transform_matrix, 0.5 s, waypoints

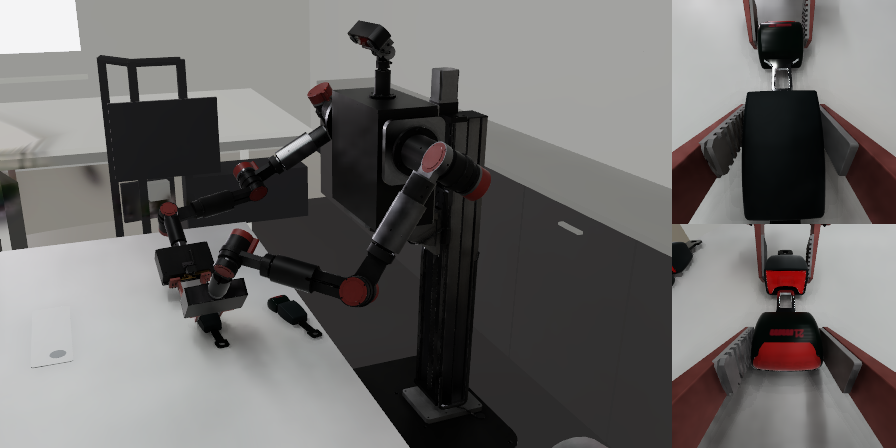R 535 -60 23, -6 82 -57, 100 7 0, 50. L 528 42 26, 2 -71 -71, -100 -4 0, 50. Base. Camera 831 1664 855, -35 -87 -34, -93 37 0
right matrix: -0.042 0.997 -0.059 0.535 0.568 0.072 0.820 -0.060 0.822 0.001 -0.570 0.023; gripper: 0.050
left matrix: 0.027 -0.999 0.024 0.528 -0.706 -0.036 -0.707 0.042 0.707 0.002 -0.707 0.026; gripper: 0.050
base: 0.000 0.000 0.000

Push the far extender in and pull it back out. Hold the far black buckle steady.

right matrix: -0.048 0.997 -0.064 0.520 0.567 0.080 0.820 -0.158 0.822 0.003 -0.569 0.028; gripper: 0.008
left matrix: 0.025 -0.999 0.022 0.528 -0.706 -0.033 -0.707 0.042 0.707 0.003 -0.707 0.024; gripper: 0.070
